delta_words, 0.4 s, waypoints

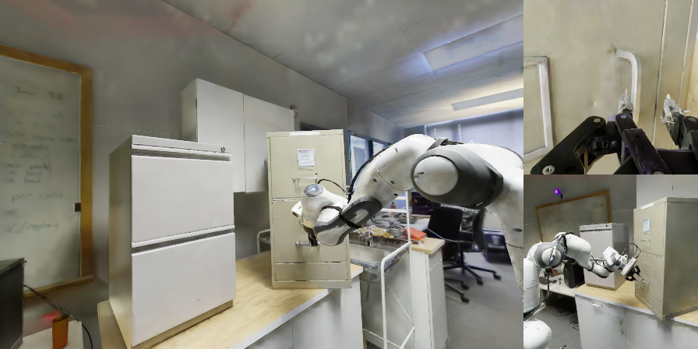R 217 268 977, 10 70 71, -2 71 -70, 30. Camera 682, 0 -5 100, 100 4 0

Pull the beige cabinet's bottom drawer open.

R right 4 down 23 away 29 tipaway 0 open 1
